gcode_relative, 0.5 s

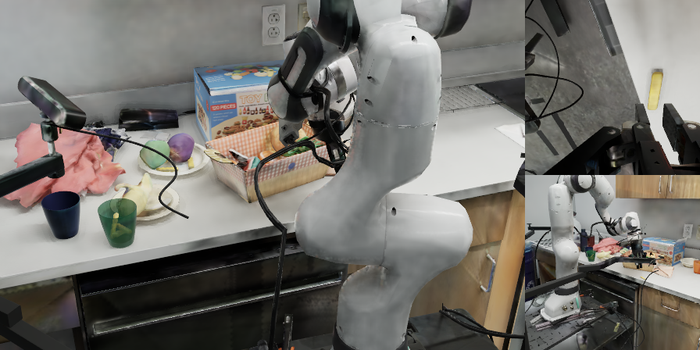R 457 -128 278, -9 -30 -95, 97 -25 -1, 19. Camera -766 389 1016, 84 -23 -49, -26 -97 0

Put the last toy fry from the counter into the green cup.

G91 G1 X0.9 Y-8.3 Z-2.5 A-0.4 B0.2 C-0.4 S19.8
